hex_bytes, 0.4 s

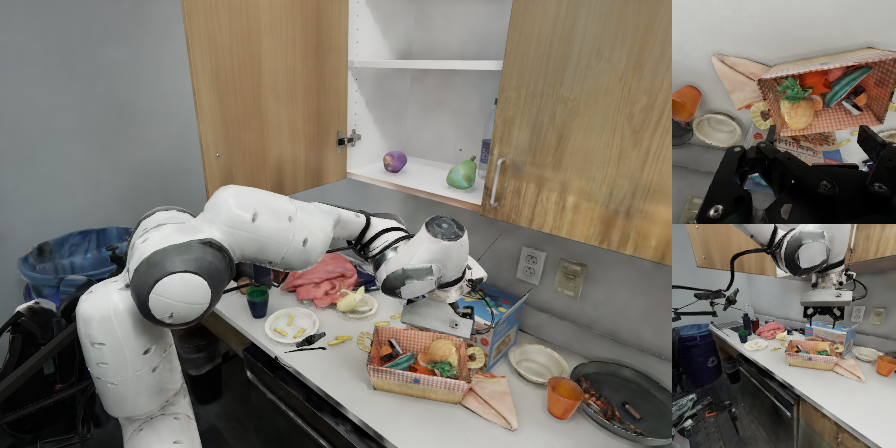R 242 587 748, 16 92 35, -92 0 40, 88. Camera 834, 0 39 92, 100 0 0

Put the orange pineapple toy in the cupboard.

8897A98DD7C18467B1001
